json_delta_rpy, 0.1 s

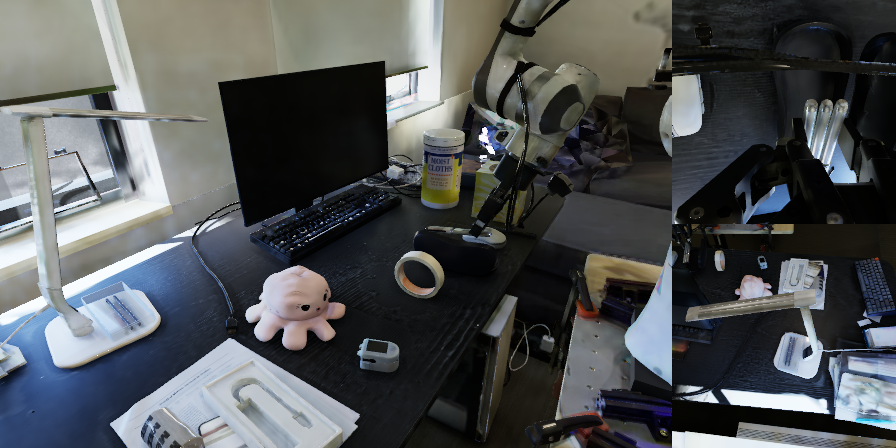R 341 -199 87, 38 25 -89, -5 97 25, 30. Camera 155 610 496, 50 -74 -44, -84 -54 -5

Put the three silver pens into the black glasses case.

{"arm": {"position": {"x": -0.6, "y": -0.1, "z": 0.0}, "grip": 0.00}}
